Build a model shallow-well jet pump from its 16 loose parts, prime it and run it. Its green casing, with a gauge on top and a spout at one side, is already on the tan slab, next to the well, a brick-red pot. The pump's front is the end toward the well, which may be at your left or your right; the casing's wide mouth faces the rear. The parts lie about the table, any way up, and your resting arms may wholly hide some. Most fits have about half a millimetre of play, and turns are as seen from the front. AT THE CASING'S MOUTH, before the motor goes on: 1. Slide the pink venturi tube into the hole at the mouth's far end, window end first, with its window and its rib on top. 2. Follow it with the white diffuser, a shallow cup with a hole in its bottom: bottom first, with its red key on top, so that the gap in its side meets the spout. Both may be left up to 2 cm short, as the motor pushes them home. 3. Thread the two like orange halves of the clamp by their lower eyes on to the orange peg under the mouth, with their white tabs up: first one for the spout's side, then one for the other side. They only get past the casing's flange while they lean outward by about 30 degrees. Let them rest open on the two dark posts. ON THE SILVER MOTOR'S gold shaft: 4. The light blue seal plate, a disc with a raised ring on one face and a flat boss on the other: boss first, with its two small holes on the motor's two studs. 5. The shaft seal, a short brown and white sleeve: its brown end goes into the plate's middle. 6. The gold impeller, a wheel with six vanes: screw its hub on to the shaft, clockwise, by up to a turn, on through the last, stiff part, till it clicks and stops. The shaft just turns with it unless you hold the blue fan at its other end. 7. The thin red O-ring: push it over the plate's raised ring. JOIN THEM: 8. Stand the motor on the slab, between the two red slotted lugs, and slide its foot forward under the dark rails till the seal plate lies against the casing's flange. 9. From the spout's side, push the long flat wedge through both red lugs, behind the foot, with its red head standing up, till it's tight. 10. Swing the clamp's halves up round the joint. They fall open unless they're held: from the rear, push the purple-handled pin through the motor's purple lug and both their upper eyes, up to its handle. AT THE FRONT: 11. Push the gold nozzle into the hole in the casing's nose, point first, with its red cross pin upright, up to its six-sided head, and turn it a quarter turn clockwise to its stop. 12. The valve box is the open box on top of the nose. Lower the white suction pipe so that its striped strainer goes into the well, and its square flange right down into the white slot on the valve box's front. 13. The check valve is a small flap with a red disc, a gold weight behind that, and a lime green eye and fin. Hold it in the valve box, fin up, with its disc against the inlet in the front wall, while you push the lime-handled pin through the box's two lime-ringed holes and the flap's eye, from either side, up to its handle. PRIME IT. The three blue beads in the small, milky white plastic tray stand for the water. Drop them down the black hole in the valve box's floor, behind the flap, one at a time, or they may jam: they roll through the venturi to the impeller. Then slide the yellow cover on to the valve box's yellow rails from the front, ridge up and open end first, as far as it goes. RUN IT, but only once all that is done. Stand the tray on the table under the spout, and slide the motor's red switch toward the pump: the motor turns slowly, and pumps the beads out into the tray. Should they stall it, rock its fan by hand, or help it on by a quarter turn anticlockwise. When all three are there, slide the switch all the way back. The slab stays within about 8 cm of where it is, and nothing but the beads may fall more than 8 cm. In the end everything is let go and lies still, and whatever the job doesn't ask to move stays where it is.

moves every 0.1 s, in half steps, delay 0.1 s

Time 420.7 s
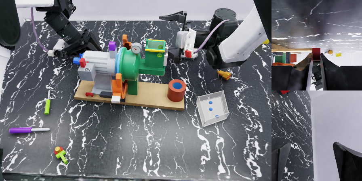C548 R516594401402498520509406534090 L466616395551586494514498599016

L497498486
L497498490
L497498492
L496500496
L498500496
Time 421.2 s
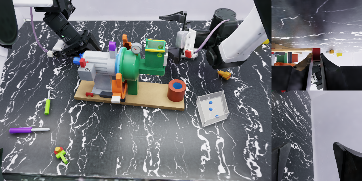C548 R516594401402498520509406534090 L466615394551586494514498599016

L498500496
L498500496
L498498498
hold
hold
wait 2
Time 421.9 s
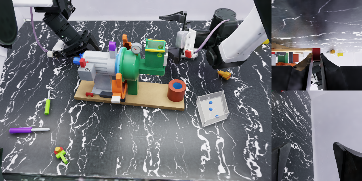C548 R516594401402498520509406534090 L466615393551586494515498599016

L498498500498500500500
L498498498
L498498494496502500500
L499498492
L499496490
L499496488
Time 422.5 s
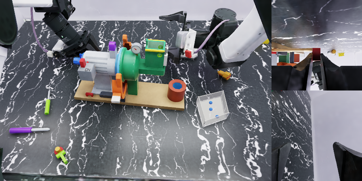C548 R516594401402498520509406534090 L466615393551586493517498599016

L499498486
L497498482
L497498482
L498498478494498500500
L498500474492498501500
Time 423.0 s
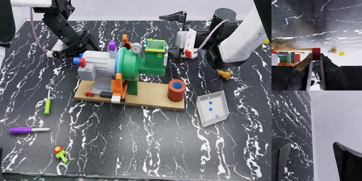C548 R516594401402498520509406534090 L466615392551586496517495599016

L496500470490500501500
L498500470488500501500
L498500470488500501500
L498500470486500501500
L498500470486500501500
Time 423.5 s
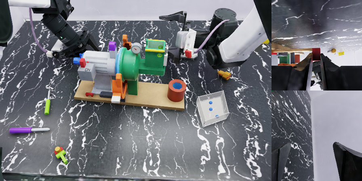C548 R516594401402498520509406534090 L466615392551586497516493599016

L498500470486500501500
L498500470486500501500
L498502470486500501500
L498502472486502501500
L498502472486502501500
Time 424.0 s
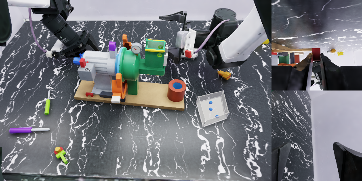C548 R516594401402498520509406534090 L466615392551586498515494599016

L498500472486502501500
L498500472488502501500
L498502474488502501500
L498502474488502501500
L498502474488502501500
L498502474488502501500
L498502474488502501500
L498502474488502501500
L499500482488502501514
L503500492488502501500
L502502496488502501500
L505504510494502502494
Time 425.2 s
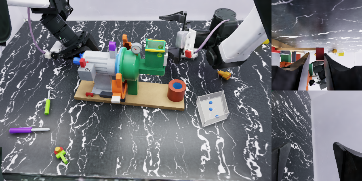C548 R516594401402498520509406534090 L465613390550586493515499599030

L505518516498500504495
L506528529506498504494
L505536535509498507495
L505540539511496509495
L503542538511496511500
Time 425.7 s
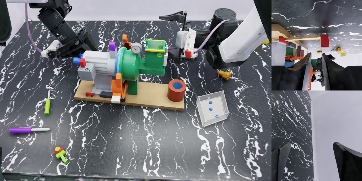C548 R516594401402498520509406534090 L465611387549586488516505599021

L503544538511496513500
L501544538511494513500
L501542536511494511500
L501540532511494509500
L502536528511496509500
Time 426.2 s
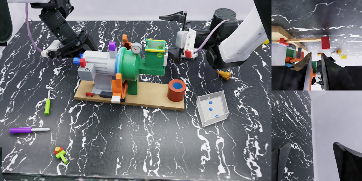C548 R516594401402498520509406534090 L465612386547587487516507599021

L502532530515496507500
L503524532518496505500
L503518534520496506500
L503512538522496506500
L503508540524496506500
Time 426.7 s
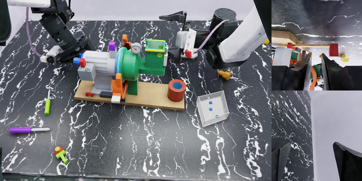C548 R516594401402498520509406534090 L464615382546587483516511598021

L503510538524496506500
L505514542522496506500
L504516546522496504500
L506518551522496504500
L504518550522496504500
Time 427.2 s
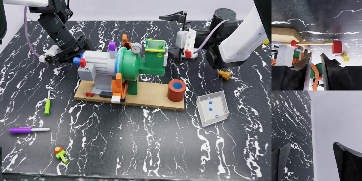C548 R516594401402498520509406534090 L464614381545588484516510598021

L504518548522496504500
L504518548520496506500
L504516546520496504500
L505514541516496503500
L503512534514498501500
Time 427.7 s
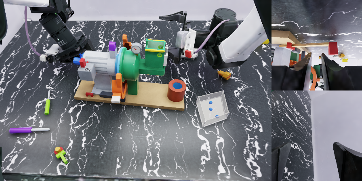C548 R516594401402498520509406534090 L464615383544589488514507599021

L502510526510498501500
L501508518508500501500
L501508512
L501506510
L499506510
L499506510
L499506510
L499506510
L499506510
L499506510
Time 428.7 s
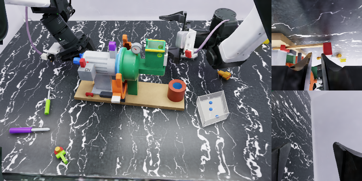C548 R516594401402498520509406534090 L465615385543590491514503599020

L499504510
L499500510
L499498510
L499498510
L499498510
L499498510
L499498508
L499498508
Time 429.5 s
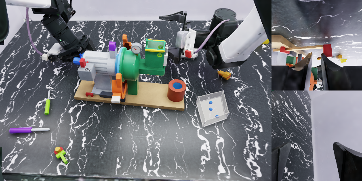C548 R516594401402498520509406534090 L465616385543590491514503599019

L501498508
L501498508
L501498508
L502486506
L500472504
L501468512498498500509
L503466516494498500509
L503474514484498501509
L499496482464500501500
L496522446454500502500
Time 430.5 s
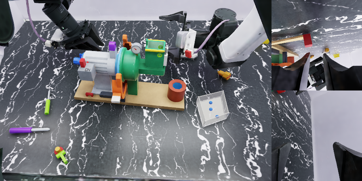C548 R516594401402498520509406534090 L467609401544589507513486598029

L492534419450502504500
L494532403452502502500
L493528409456502503500
L493528411458502503500
L493530415460502503500
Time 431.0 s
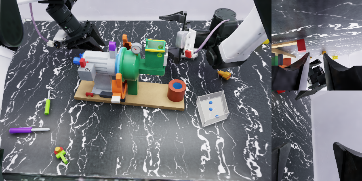C548 R516594401402498520509406534090 L467613401544590502512492599029

L494534417460504501500
L494532419462504501500
L494528419462504501500
L494524419462504501500
L494520419462504501500
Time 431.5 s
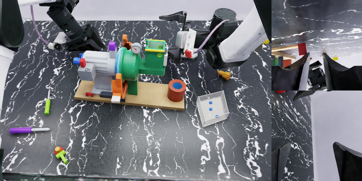C548 R516594401402498520509406534090 L467615401544590502512492599029

L494520417462504501500
L494520417462502501500
L494516421462502501500
L494510419462504501500
L494506419462504503500
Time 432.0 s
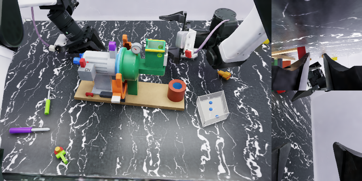C548 R516594401402498520509406534090 L466617401545589502511492599029

L492504421463504505500
L494504421463504505500
L494504423463506505500
L494504423463506507500
L494504423465506507500
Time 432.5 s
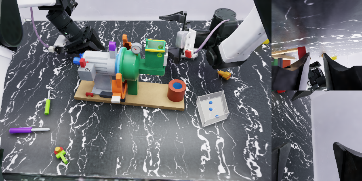C548 R516594401402498520509406534090 L466617401546589502510492599029

L494504423463506507500
L494504423463506507500
L494504423463506507500
L494504423465506507500
L494504423465506507500
L500500500500500500500
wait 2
L500496496
L500496500
L501498512500500500500
L503500518
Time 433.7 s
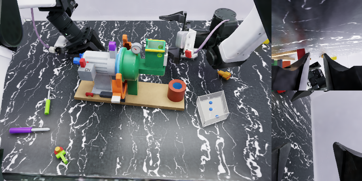C548 R516594401402498520509406534090 L466618402546589503511491599029

L503500518
L501494514
L501486510
L501482510
L501482512
